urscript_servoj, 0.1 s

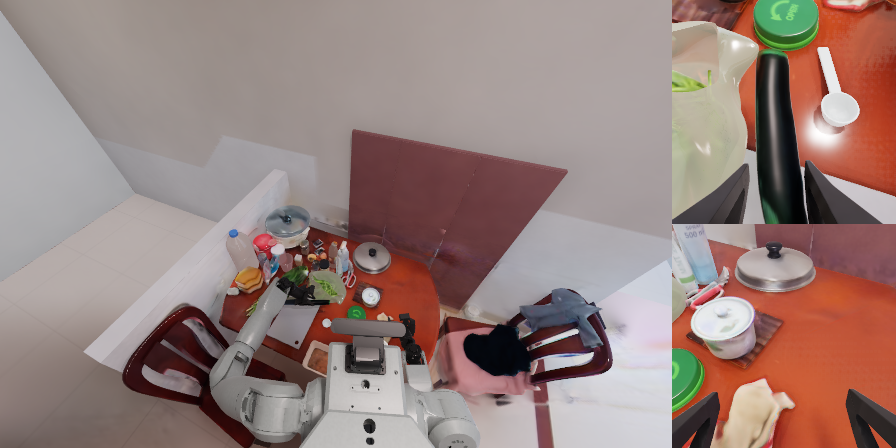R joints 30 -7 0 127 -3 -31 6, 447 -207 156, 91 14 -39, 16 -99 0, 83. L joints 16 44 -25 -88 1 8 79, 536 226 109, -4 -70 -71, -100 5 0, 37. Camera -97 57 1383, 69 4 -72, 6 -100 -1
servoj([0.5188, -0.1161, -0.0050, 2.2240, -0.0597, -0.5364, 0.1058]) # right
rq_move(19) # right
servoj([0.2870, 0.7629, -0.4319, -1.5441, 0.0238, 0.1364, 1.3739]) # left
rq_move(151) # left

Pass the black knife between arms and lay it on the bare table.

servoj([0.4667, -0.2166, 0.0287, 2.2421, -0.0626, -0.6105, 0.2069]) # right
rq_move(27) # right
servoj([0.2957, 0.7620, -0.4530, -1.5900, 0.0200, 0.1453, 1.4011]) # left
rq_move(255) # left
